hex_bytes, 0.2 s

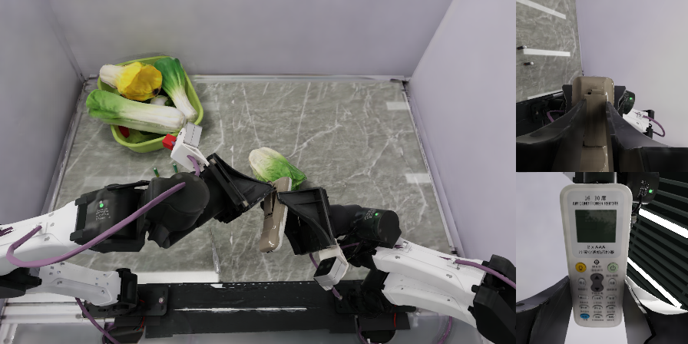R 46 567 266, -84 -46 -29, 51 -85 -10, 49. L 17 543 291, 65 30 69, 48 -87 -7, 21. Camera 961, 2 86 51, 100 -3 0

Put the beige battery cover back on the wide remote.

8017FA7FE800800800EE28047FB7FF800800800FFF
